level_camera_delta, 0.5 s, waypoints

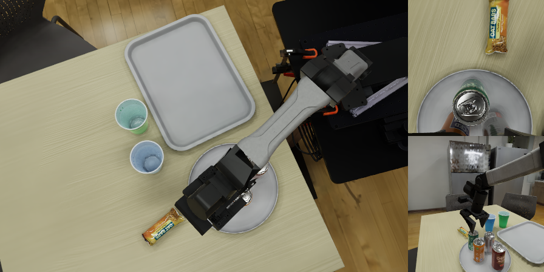R 34 961 96, -23 95 -23, -69 1 73, 74. Camera 1104, -1 97 25, 100 1 0

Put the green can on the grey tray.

R502491499499499500500
